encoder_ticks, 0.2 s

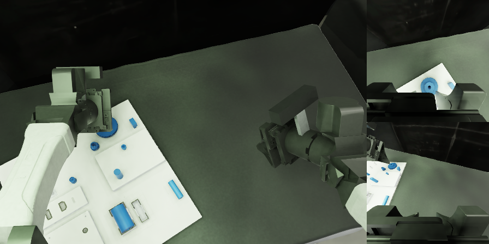R joints -12 72 47 -22 -24 -21, 323 -262 126, 70 27 -66, 34 -94 -2, 48. L joints -15 128 105 -33 0 0, 516 111 59, 54 -14 -83, -26 -96 -1, 53. Camera 140 -7 754, 41 -12 -90, -29 -96 0
1915,2865,2587,1800,1778,1804,48,1875,3508,3247,1676,2048,2051,53

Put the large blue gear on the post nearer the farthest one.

1899,2875,2605,1804,1762,1790,47,1866,3525,3257,1678,2050,2048,53
